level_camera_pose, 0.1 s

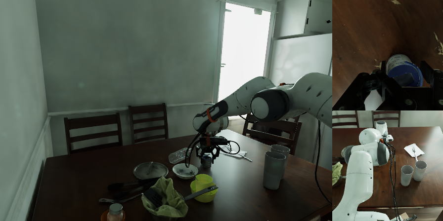R 254 531 1049, 4 100 -1, -100 4 2, 63. Camera 563, 1 21 98, 100 -3 0
R563633512504600499400504502063

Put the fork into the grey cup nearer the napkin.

R563632513500600500400500501072
